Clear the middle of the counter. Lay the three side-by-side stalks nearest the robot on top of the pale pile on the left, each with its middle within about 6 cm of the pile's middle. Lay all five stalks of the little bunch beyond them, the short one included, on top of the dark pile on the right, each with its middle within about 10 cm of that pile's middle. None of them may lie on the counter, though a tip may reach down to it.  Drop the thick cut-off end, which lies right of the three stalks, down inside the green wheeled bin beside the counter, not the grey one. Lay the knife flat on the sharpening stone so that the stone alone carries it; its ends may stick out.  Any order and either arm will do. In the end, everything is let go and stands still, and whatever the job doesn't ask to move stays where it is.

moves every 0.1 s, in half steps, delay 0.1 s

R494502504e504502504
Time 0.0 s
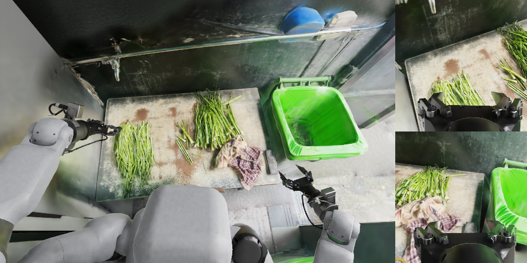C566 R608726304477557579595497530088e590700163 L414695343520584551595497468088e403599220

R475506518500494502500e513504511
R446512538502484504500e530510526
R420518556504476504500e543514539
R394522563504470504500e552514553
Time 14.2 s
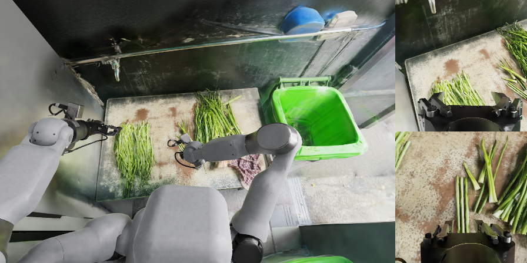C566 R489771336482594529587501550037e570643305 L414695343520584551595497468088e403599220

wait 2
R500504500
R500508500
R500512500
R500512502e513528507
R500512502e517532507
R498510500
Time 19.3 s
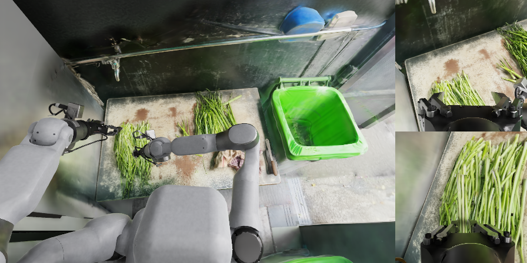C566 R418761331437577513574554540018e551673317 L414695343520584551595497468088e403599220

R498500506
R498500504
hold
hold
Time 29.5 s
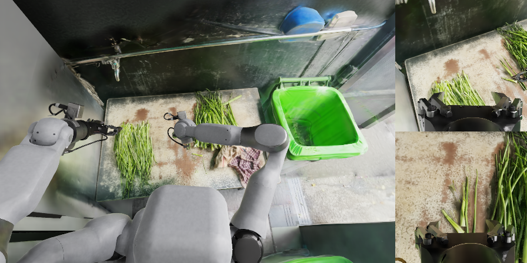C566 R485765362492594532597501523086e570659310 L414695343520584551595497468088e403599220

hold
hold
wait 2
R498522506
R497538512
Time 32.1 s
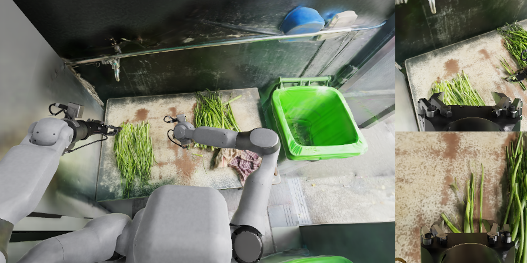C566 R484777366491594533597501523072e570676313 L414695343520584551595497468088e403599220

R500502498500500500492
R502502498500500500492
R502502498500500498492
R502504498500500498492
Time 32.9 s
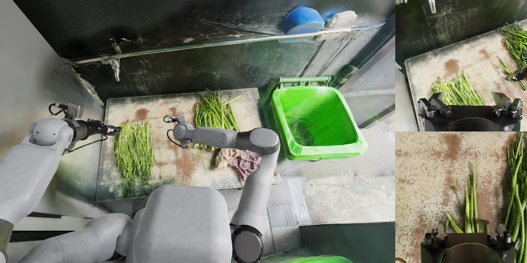C566 R483777367491594534597501524055e570676313 L414695343520584551595497468088e403599220

R502504498498500500492
R502504496500500500492
R502504496500500500492
R502506496498500500492
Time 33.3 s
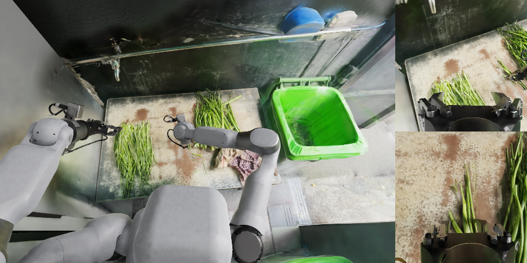C566 R484777367491594534597501524047e570676313 L414695343520584551595497468088e403599220

R500506496498500500492
R500504496498500500492
R500504494498500500492
R498504494498500500492
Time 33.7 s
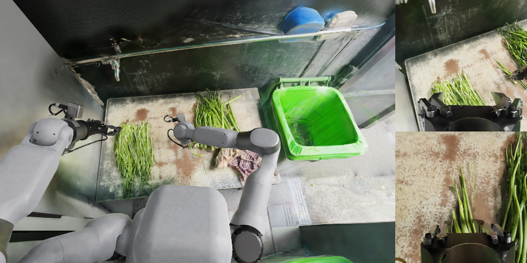C566 R484777367491594534597501523038e570676313 L414695343520584551595497468088e403599220

R498506494498500500492
R498504494500500500492
R498504494500500500492
R498504494498498500492
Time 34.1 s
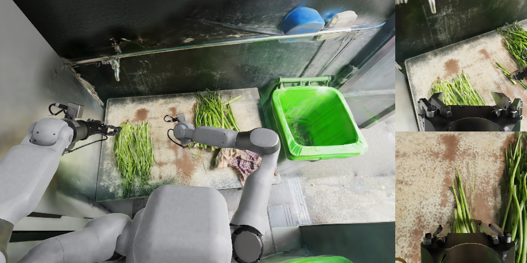C566 R484777367491594534597501523033e570676313 L414695343520584551595497468088e403599220

R498504494498498500495
R498504494498500500495
R498504494500500500506
R498504494
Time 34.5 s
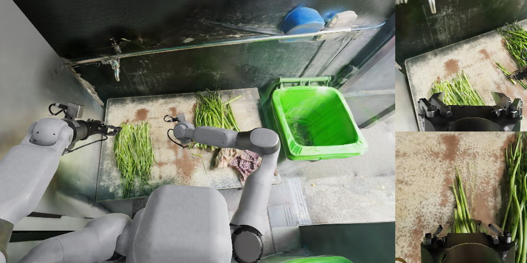C566 R484777367491594534597501523032e570676313 L414695343520584551595497468088e403599220

R498504494
R498504494
R498504494
R498504494
R498504494
R498504494
R498502494498498500490
R498498494
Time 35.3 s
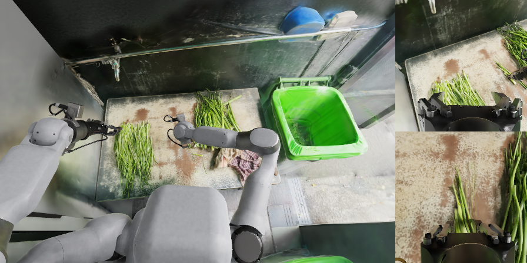C566 R484777367491594534597501523032e570676313 L414695343520584551595497468088e403599220

R500490494
R498482494
R498440498500500500471
R498402500502500500473
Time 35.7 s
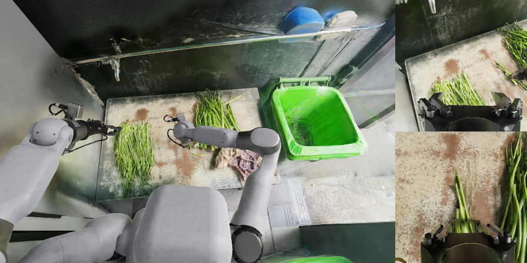C566 R484774365492595531597501523024e571673312 L414695343520584551595497468088e403599220

R495376508504500502477
R494380504502500502478e515456489
R496426506504500502478e510480493
R494470504
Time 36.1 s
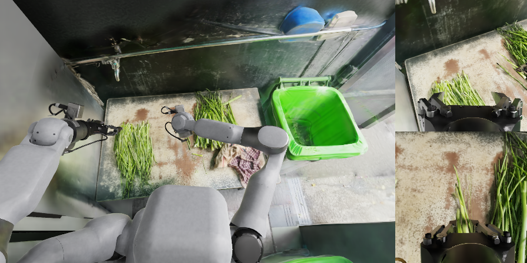C566 R484753366491594533597501523024e573666311 L414695343520584551595497468088e403599220

R498496500
R498494502
R498494502
R498494502
R500496502
R500496502
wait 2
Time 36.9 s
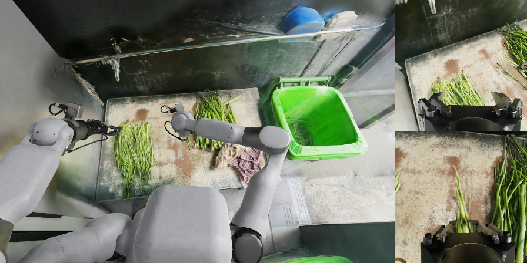C566 R484753366491594533597501523024e573665310 L414695343520584551595497468088e403599220

hold
hold
R523504520500502500490e508496495
R585516566500512500490e531488484
R666530613500524498490e556480470
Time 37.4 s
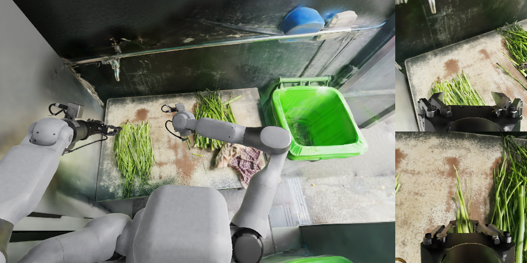C566 R489754371491594533598502522024e577664308 L414695343520584551595497468088e403599220

R723532627500532498490e569478459
R724526605500530498490e563482460
R663516565500520498490e542488471
R570506525498508498490e515494489
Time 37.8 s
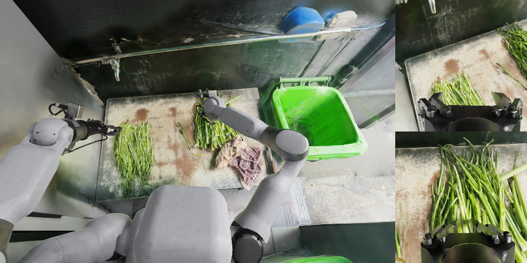C566 R529759391498594534600501503024e587661302 L414695343520584551595497468088e403599220

R512500505
hold
hold
hold
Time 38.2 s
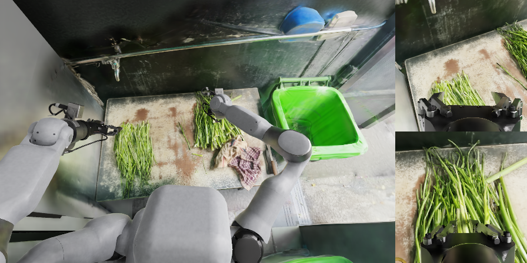C566 R530759391499594534600500503024e588661302 L414695343520584551595497468088e403599220

R500518500500502502490
R500534500
R502536498
R504524498
R500510500500500500514
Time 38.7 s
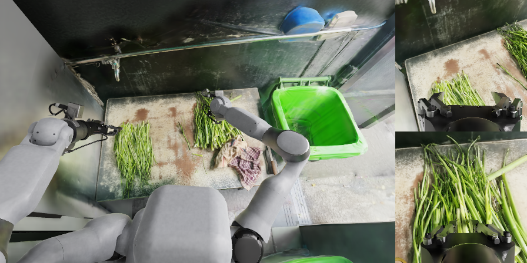C566 R530764391498594534600501502024e588662302 L414695343520584551595497468088e403599220

R500506500500500500514e494490502
R502500500500500500512e494484500
R502492500
R500458500
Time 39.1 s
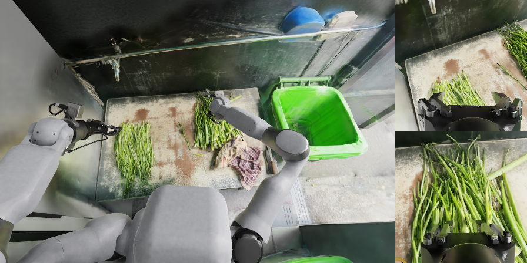C566 R531763392498594534600501502036e587660302 L414695343520584551595497468088e403599220

R500430498
R498446502
R498482500
R500506494
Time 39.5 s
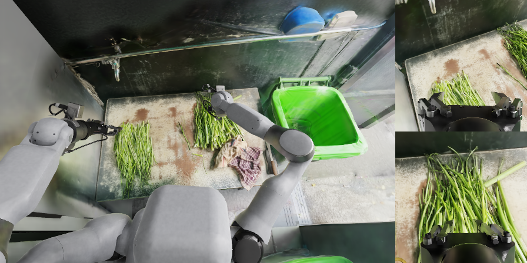C566 R530754392498594534600501502036e588656300 L414695343520584551595497468088e403599220

R502504496
R502504496
R500504496
hold
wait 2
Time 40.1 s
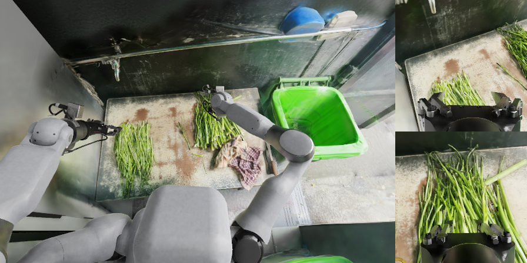C566 R530755391498594534600501502036e586655301 L414695343520584551595497468088e403599220

hold
R469504492500494500500e486490507
R396514467502480502500e451468521
R319528428502464504500e406438532
R300546387500456500500e374418531
R341560371498456496500e365416519
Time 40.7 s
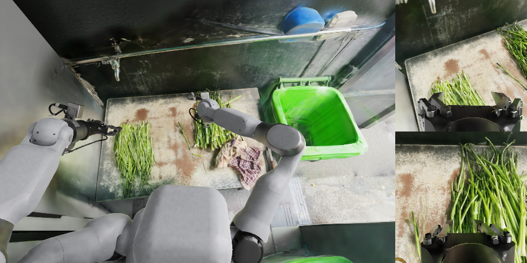C566 R500760379489593534598504522036e573647305 L414695343520584551595497468088e403599220

R402558380498464494500e382430504
R459538423500478494500e424454497
R490514467500492496500e468480496
R500500496
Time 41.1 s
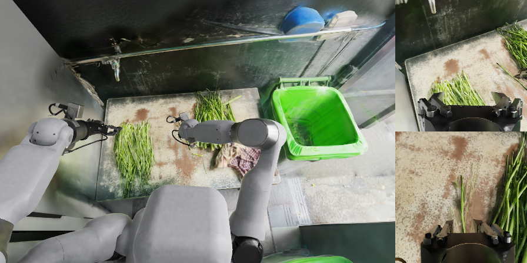C566 R487769362486594530592501538036e555637307 L414695343520584551595497468088e403599220

R500496504
R498498504
R498498504
R498496504
R500498502
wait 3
R495528510502496500495
R491556519502492500495
R497550510500494498500e520564525
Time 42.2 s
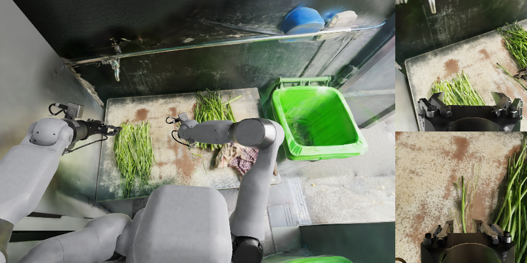C566 R486774364485594531591501541032e555640308 L414695343520584551595497468088e403599220

R499526508e537558518
R492514505
R494510500498500502469
R500506500498500502469e510514503
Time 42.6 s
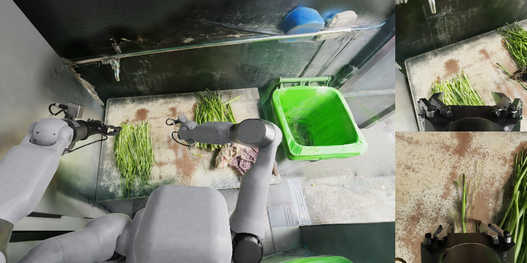C566 R486777366486594531591500541022e558648311 L414695343520584551595497468088e403599220

R500504498498500500479e510512501
hold
hold
hold
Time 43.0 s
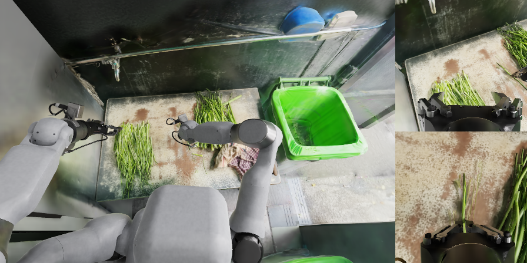C566 R486777366486594531591500541005e559649311 L414695343520584551595497468088e403599220

R500490498
R500478498
R500432498e539486483
R498394498e548472475
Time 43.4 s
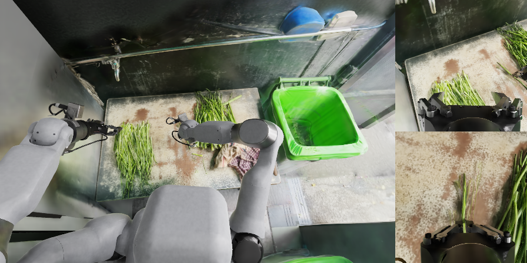C566 R487772365487594530591500541005e560647310 L414695343520584551595497468088e403599220

R492422503
R494472500
R502502496
R502502498
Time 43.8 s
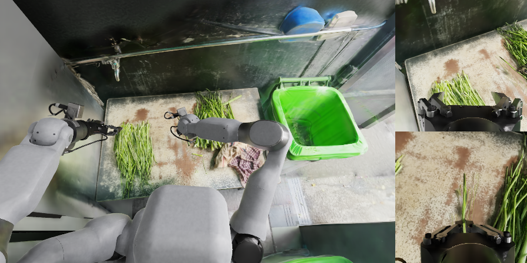C566 R485762366485594531591501541005e567644307 L414695343520584551595497468088e403599220

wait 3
R561492542502514500496e527500490
R703472624502546500496e582498466
R678472612502540500496e568498469
R728460617502550500496e577500459
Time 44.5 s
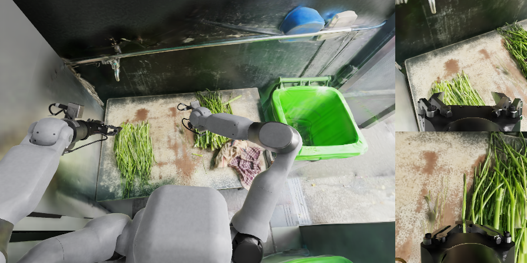C566 R513759382493594534598500521005e575644303 L414695343520584551595497468088e403599220

R708468578498544502497e570502461
R663474565504534500496e550502471
R529492514502506500496
R490496501
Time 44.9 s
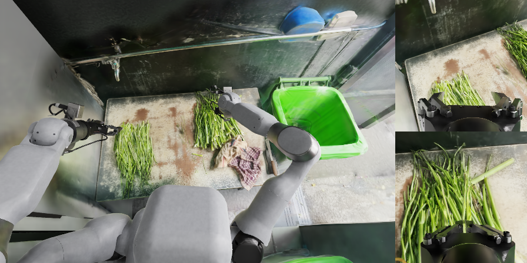C566 R540756391499594534600500502005e585645298 L414695343520584551595497468088e403599220

R494496500
R496496502
R496496502
R498496502
hold
